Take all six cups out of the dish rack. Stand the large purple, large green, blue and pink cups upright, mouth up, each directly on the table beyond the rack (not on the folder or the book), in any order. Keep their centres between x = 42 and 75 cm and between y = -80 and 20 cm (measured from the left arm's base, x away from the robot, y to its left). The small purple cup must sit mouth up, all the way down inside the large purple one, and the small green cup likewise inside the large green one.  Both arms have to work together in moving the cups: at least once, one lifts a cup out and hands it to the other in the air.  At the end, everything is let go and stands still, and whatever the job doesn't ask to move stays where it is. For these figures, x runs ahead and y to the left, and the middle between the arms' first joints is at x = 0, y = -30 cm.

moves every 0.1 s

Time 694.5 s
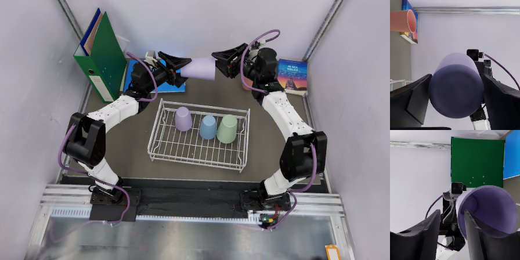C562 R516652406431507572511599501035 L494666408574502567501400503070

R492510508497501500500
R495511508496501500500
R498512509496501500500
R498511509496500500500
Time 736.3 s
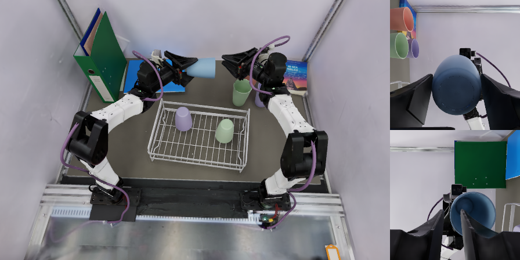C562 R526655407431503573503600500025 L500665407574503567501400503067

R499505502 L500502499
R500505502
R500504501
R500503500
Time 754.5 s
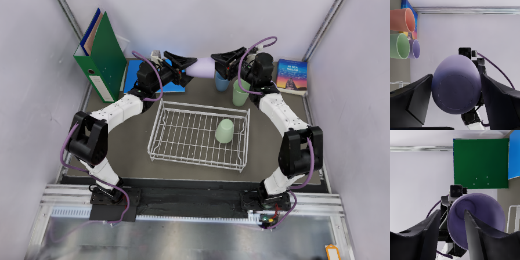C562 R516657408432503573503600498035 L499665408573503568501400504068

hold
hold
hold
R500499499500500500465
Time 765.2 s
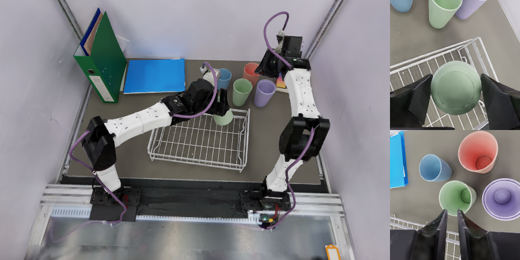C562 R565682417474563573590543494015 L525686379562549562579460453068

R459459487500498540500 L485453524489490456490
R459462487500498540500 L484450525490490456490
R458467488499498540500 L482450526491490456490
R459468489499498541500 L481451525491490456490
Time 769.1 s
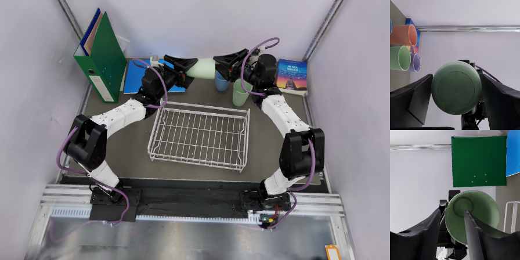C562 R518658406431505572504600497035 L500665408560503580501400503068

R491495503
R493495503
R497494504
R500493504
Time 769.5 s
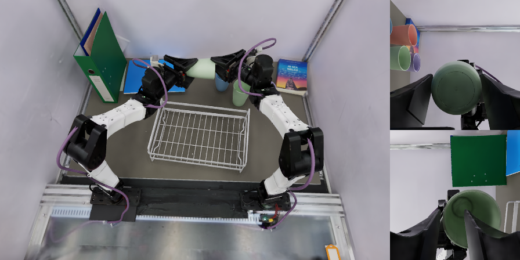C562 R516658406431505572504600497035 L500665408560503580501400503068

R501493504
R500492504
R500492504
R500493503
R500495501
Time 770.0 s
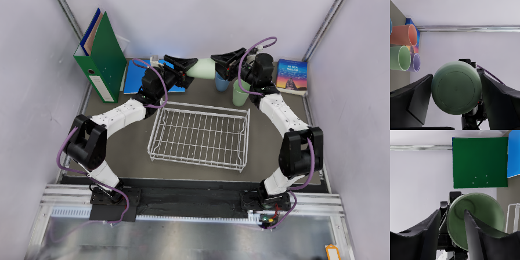C562 R516657407431504572504600498035 L500665408560503580501400503068

hold
hold
hold
R500499500501500500465
R500499500501500500465
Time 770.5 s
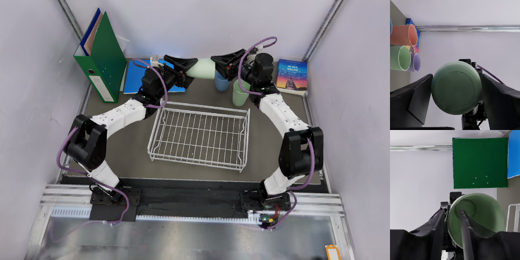C562 R516657407431504573504600498022 L500665408560503580501400503068

R500499500501500500478
R500499500501500500493
R500500500501500500493
R500499500501500500494
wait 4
L500499500500501500519
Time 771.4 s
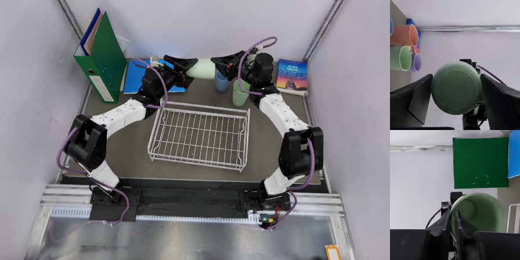C562 R516657407431504573503600498007 L500665408560503580502400503068

L500499500500501500519
L500499500500500500518
R500502499500500500495
R500503499499500499495
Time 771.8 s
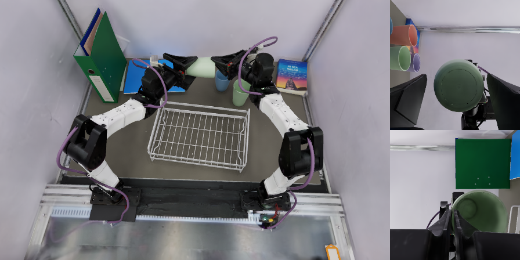C562 R516655407431502573503600500006 L499665408560503580501400504086

R500504499498500499495
R500504499
R512505499 L495499499
R524504499 L489500499
R534505499499499494495 L479500499
R539506498499498489495 L471500498
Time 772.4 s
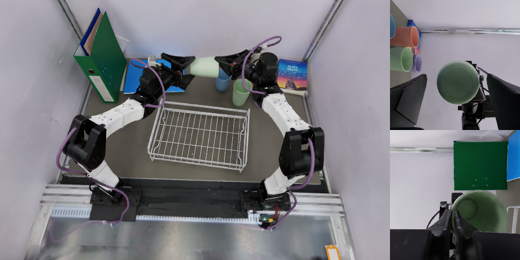C562 R522657409433504574505600499006 L496666409560504580501400504086

R534507495501496479495 L467497491
R525503491503494471495 L468495485
R520503490505493465495 L472495478501503500500
R519513490503492461495 L475496476501503500500
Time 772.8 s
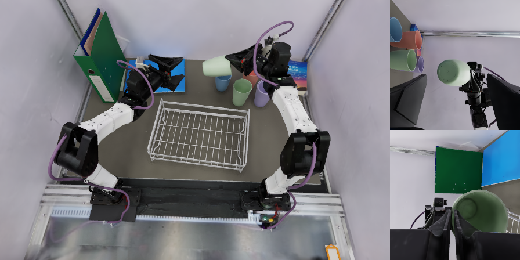C562 R530655410435517574530595504006 L485665406559503581500400504086

R521527492500493459495 L478498477
R522538494497495458495 L481501478
R523545496496497457495 L484503482
R525544496496498457495 L486504484
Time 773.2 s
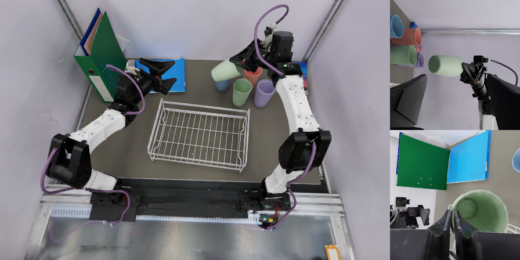C562 R535660410443539573563577508006 L478664401559502580500400503086

R524539495498497457495 L492504489
R521535494499496457495 L496504493
R520533494500496457495 L499504496
R521532496500497457495 L500505498
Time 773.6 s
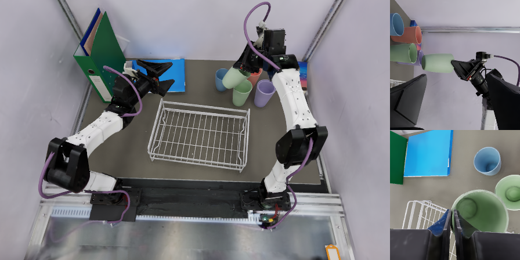C562 R539669410460558571588547511006 L477664399560502580500400503086

R522530497500497457495 L499505498
R524528498501498458495 L499505498
R524525499501499463495 L499504499
R524524499501499469495 L499502499
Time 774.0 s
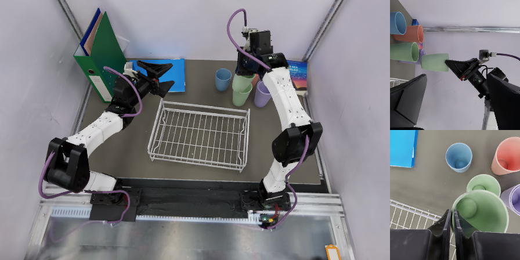C562 R543675410481567572598512515006 L477665399561503580500400504086

R521519499500500479495
R516517498498501487495
R510510498499501493495
R506506499499501496495
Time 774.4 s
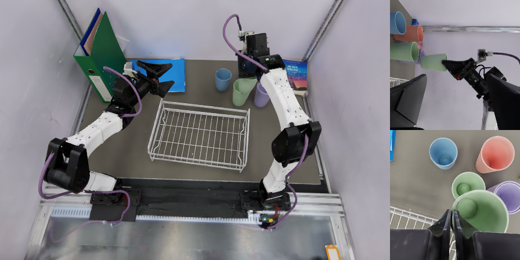C562 R547678410490569572599499515006 L477665399561503579500400504086

R504506498499501497495
R503505498
R502505498
R501503498
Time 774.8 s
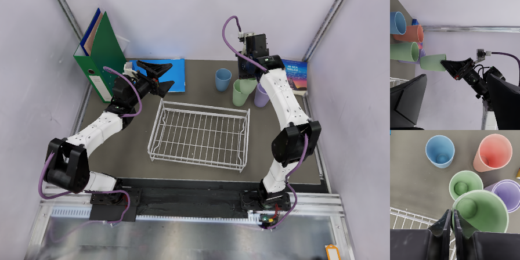C562 R547680410492570571599497515006 L477665399561503579500400504086

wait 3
R500498499
hold
hold
R500498499
R500498499
hold
hold
R499500514
R498501527501500501495
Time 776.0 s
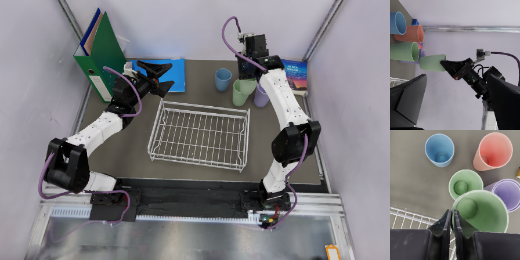C562 R547680410492570571599497515005 L477665399561503579501400504086

R497513537
R497527540501501502495
R499530531
R500534522
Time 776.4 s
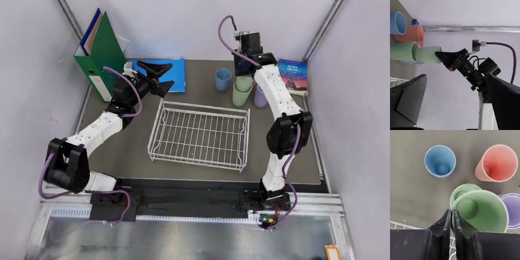C562 R545686419492569571599497515005 L477665399561503579501400504086

R501539514
R502539510
R503533508
R502520511504500503495
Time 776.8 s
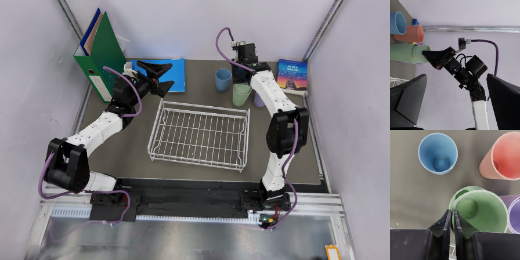C562 R545699419492572569599496515005 L477665399561503579501400504086

R502517511505500503495
R503511508504500503495
R503508507503500503495
R503505507503500503495
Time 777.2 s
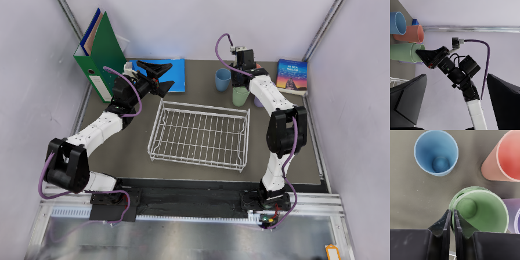C562 R545704420492570571599496514005 L477665399561503579501400504086

R503506506503500502495
R503507505
R503506504
R503505504
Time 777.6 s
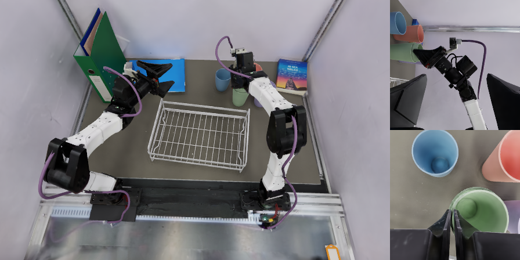C562 R545707420492569571599496514005 L477665399561503579501400504086

R503506504
R503507503
R503504503
R503502504
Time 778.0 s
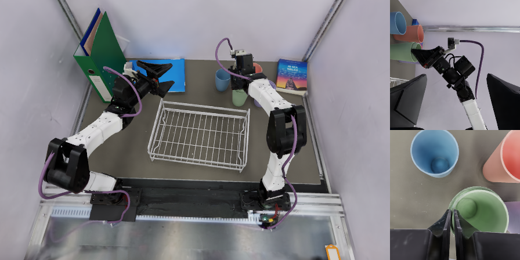C562 R545709421492569572599496514005 L477665399561503579501400504086

R503501503
R503501503
R503501503
R503501503
R503501503
R501502502
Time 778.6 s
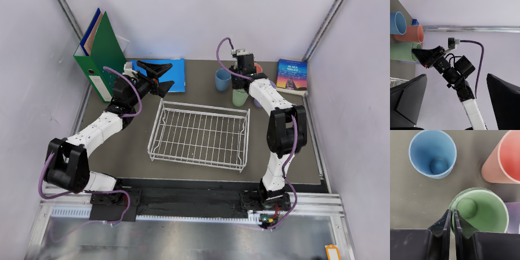C562 R546708421492568573599497514005 L477665399561503579501400504086

R500502501
R499502501
R499502500
R500502500
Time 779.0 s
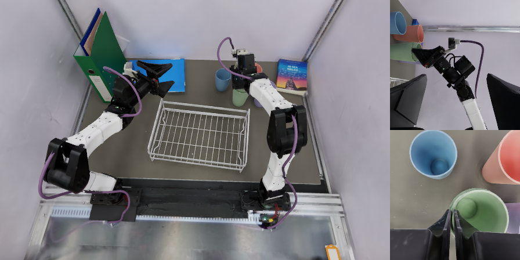C562 R546708421491568573599498515005 L477665399561503579501400504086

R500502500
R500502500
R500502500
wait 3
R500502500499500500514
R500501500499500500510
R500501500499500500508
hold
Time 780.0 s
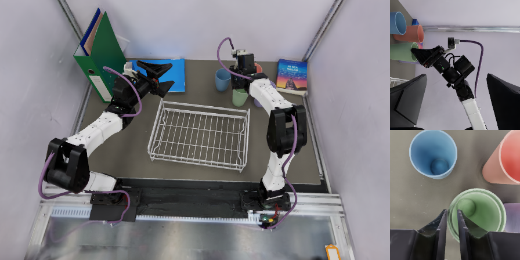C562 R546709421491568572599498515015 L477665399561503579501400504086

hold
hold
R500486500
R500474500
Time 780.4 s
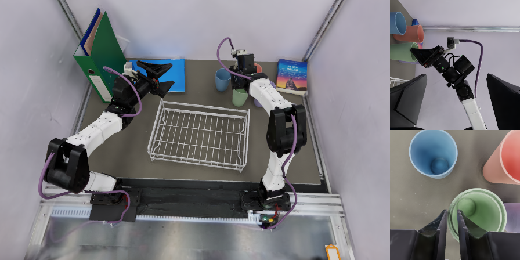C562 R546709421491569572599498515015 L477665399561503579501400504086

R501456497
R502445492
R504448480
R505452469
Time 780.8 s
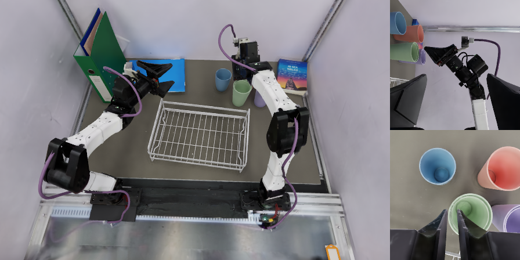C562 R546695422491568573599498515015 L477665399561503579501400504086

R506460462
R506459462
R505465472
R504473482
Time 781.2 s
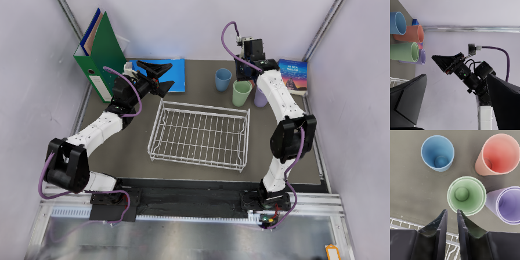C562 R548689415491570571599498515015 L477665399561503579501400504086

R502481489
R501486492
R501485494
R501484495503501501500
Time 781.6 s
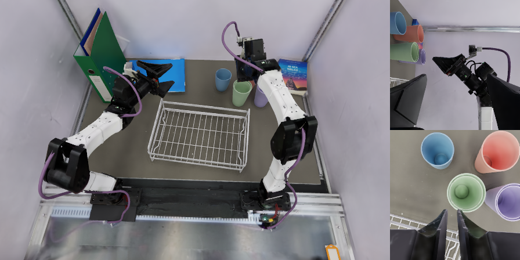C562 R548688413491571570599498515015 L477665399561503579501400504086

R501484495503501501500
R500485497504501501500
R500489498503501501500
R499496500
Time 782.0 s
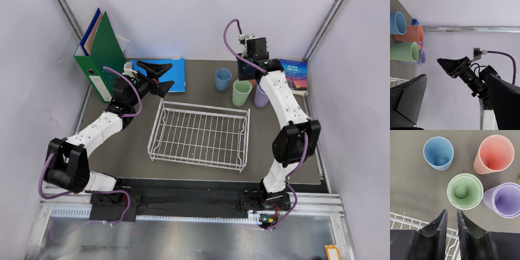C562 R548683412491569572599498515015 L477665399561503579501400504086

R499502502
R499505502
R499505502
R499505502
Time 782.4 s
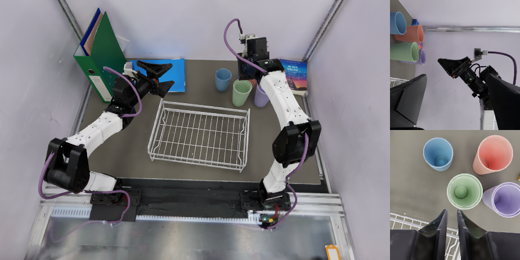C562 R548683411491568573599498514015 L477665399561503579501400504086

R498505502
R498505502
R498504502
R499504502
R499504502
R500504502
R500504502
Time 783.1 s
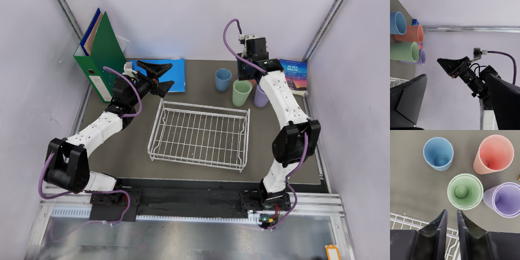C562 R548683412491569572599498514015 L477665399561503579501400504086

R500502501
hold
hold
hold
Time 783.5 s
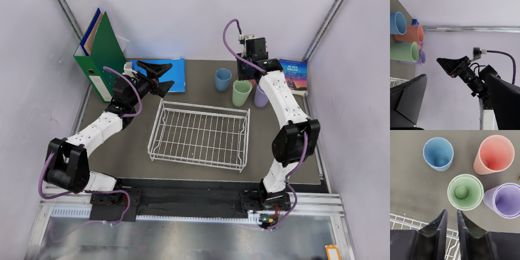C562 R548684412491568572599498514015 L477665399561503579501400504086

hold
hold
hold
hold
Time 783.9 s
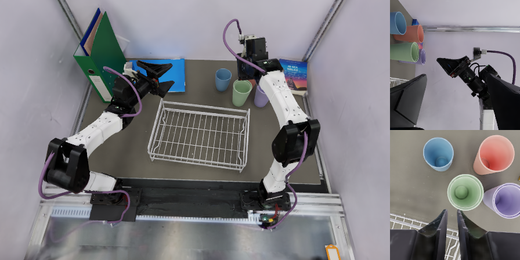C562 R548684412491568572599498514015 L477665399561503579501400504086

hold
hold
hold
hold
